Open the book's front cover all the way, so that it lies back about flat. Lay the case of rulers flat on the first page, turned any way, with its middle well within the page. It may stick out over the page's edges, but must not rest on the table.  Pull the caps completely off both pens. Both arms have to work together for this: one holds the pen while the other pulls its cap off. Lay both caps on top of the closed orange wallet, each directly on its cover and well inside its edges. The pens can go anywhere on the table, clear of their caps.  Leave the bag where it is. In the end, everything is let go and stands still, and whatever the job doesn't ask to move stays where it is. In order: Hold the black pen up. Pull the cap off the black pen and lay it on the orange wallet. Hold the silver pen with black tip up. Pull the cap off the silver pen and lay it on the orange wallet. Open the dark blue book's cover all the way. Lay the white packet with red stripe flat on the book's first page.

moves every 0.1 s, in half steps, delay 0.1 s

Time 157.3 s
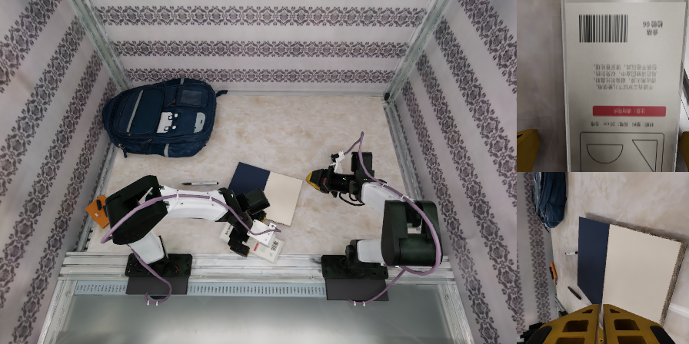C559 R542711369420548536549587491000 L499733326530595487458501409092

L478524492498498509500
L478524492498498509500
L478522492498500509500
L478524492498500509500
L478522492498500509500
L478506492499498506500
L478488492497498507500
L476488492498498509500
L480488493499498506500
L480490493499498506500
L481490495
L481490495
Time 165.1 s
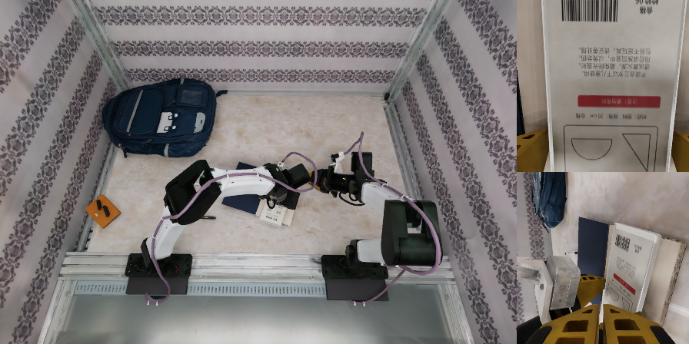C559 R542711370420548536549587491000 L520732363510596527595499468078

L499498506
hold
hold
hold
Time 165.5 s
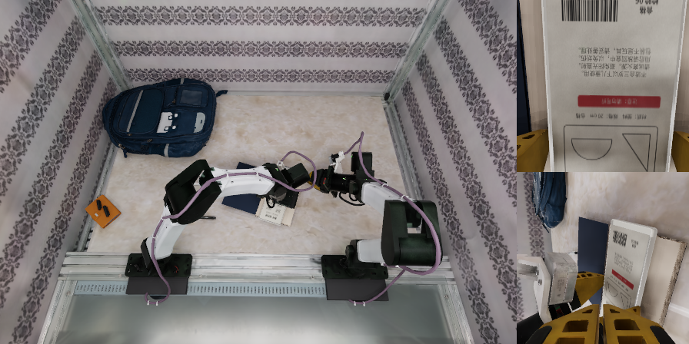C559 R542711370420548536549587491000 L519732364510595528595500469078

hold
L500500500498500500514
L500500500498500500511
L500500500498500500507
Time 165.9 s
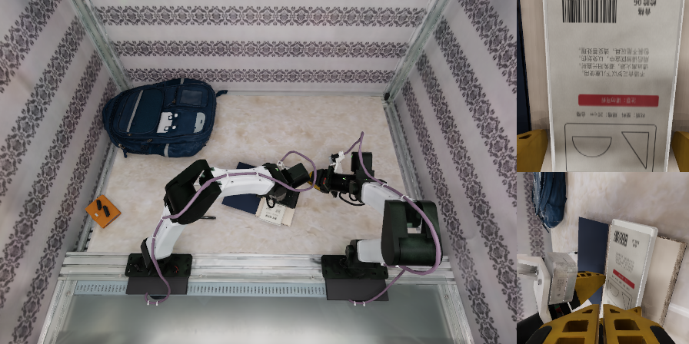C559 R542711370420548536549587491000 L519732364510595529595500469086

hold
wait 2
L502468498
L502438498
L481404485498500502500
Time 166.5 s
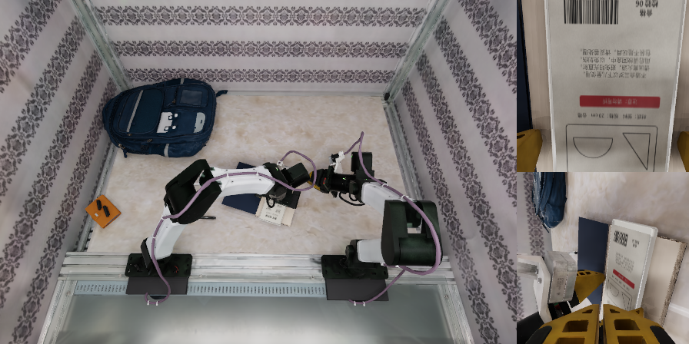C559 R542711370420548536549587491000 L519731364509595528595500469089

L452384470497500505500
L444386464498500502500
L453388466503500493500
L469426473501502494500
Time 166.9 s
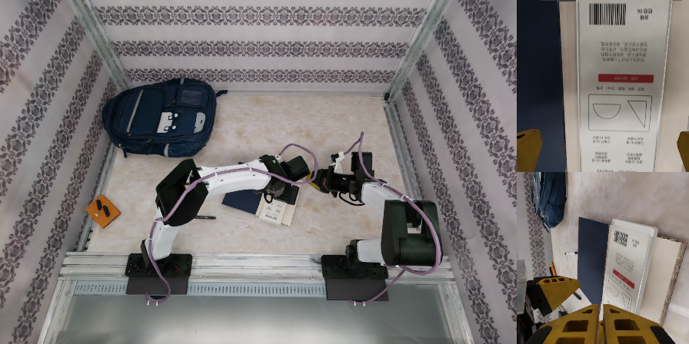C559 R542711370420548536549587491000 L516719363508596528595501469089

L474462479
L481484483
L485488483
L487486484
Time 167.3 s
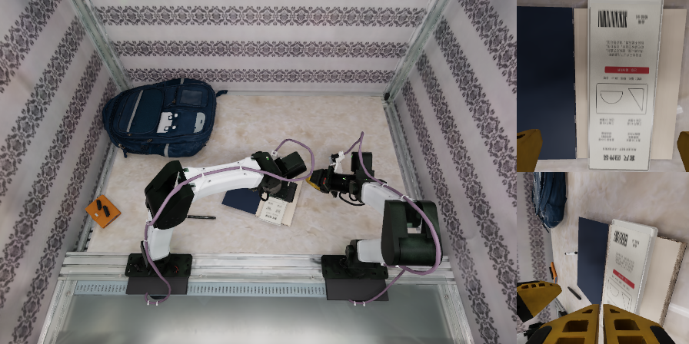C559 R542711370420548536549587491000 L514714362510595529595499470089

L487486484
L489484486
L494482491
L501486494
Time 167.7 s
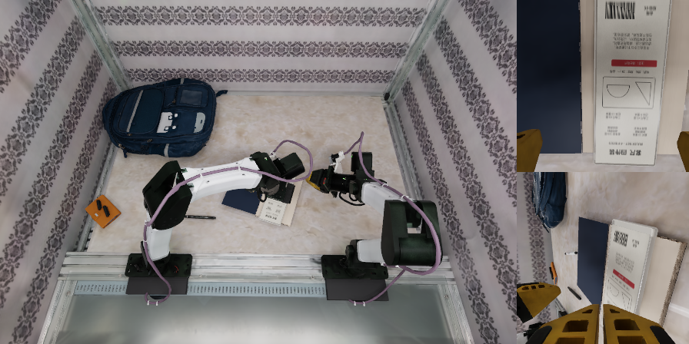C559 R542711370420548536549587491000 L512713361509596528595500470089

L502494498
hold
hold
hold
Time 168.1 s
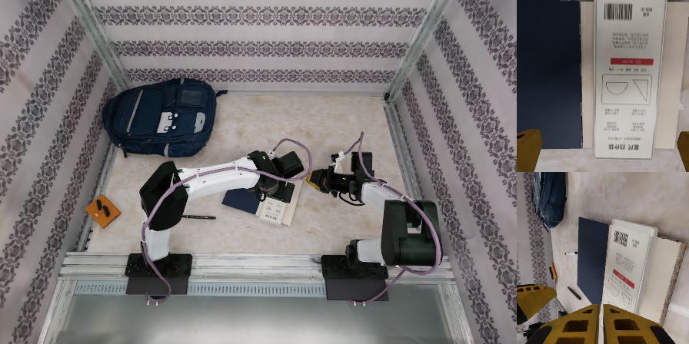C559 R542711370420548536549587491000 L512712360510595528595499469089

hold
R500500500500500500540
R500500500500500500540
R500500500500500500540
R500500500500500500521
R500500500500500500513
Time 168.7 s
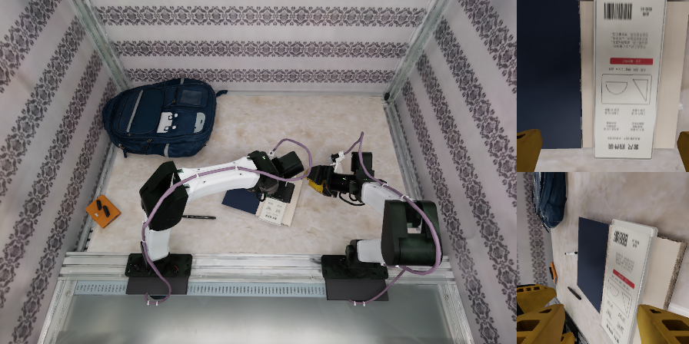C559 R542711370420548536549587491051 L512712360510595528595499469089

hold
hold
hold
hold
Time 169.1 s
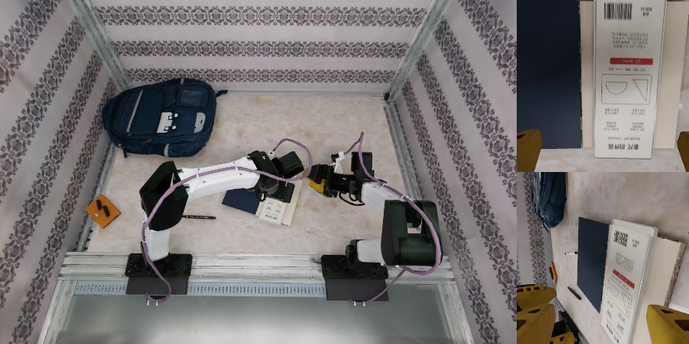C559 R542711370420548536549587491058 L512712360510595528595499469089

hold
hold
hold
hold
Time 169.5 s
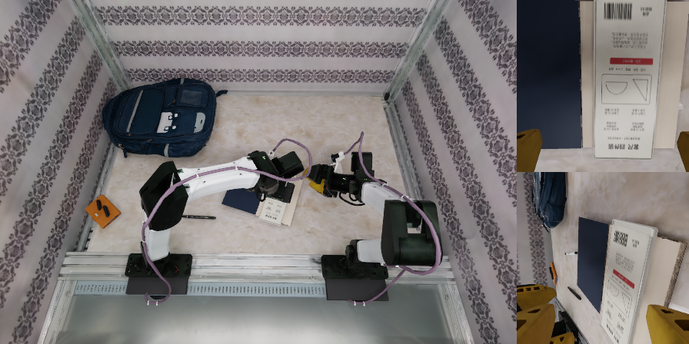C559 R542711370420548536549587491058 L512712360510595528595499469089

hold
hold
hold
hold
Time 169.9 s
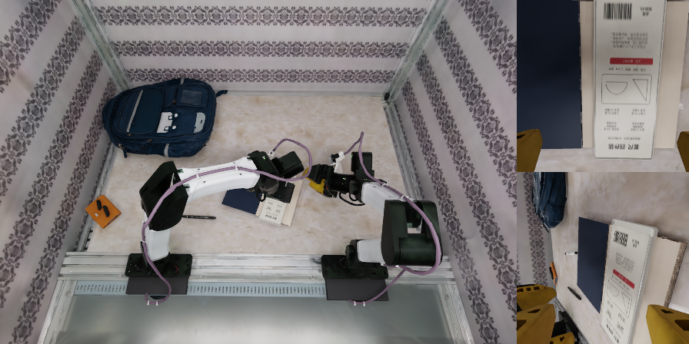C559 R542711370420548536549587491058 L512712360510595528595499469089

hold
hold
hold
hold
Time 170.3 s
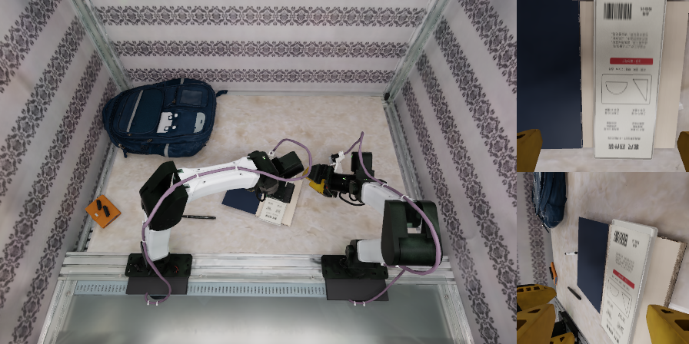C559 R542711370420548536549587491058 L512712360510595528595499469089

done
